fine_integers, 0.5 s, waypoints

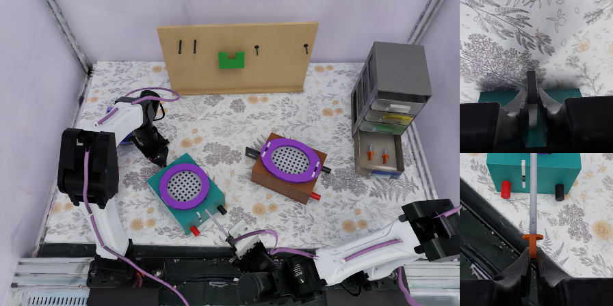R 49 14 120, 69 58 -43, 67 -74 6, 6. L 328 246 46, 5 4 -100, 67 -74 1, 10. Camera -173 12 972, 50 2 -87, 1 -100 -2
4934,1368,12019,-22299,-9013,-14478,558,32752,24563,4581,-29179,-11206,-958,1048

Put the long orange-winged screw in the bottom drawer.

14055,-17273,16902,-24504,-8574,-12468,0,32876,24755,4482,-29084,-11168,-1085,0
